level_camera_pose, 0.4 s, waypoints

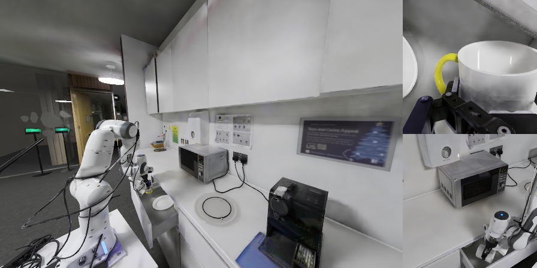R -532 648 1028, -4 99 16, -92 -10 38, 82. Camera 562, 0 14 99, 100 1 0
R367662507496599516408490538082

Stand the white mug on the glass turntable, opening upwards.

R366646503498599516407492536043
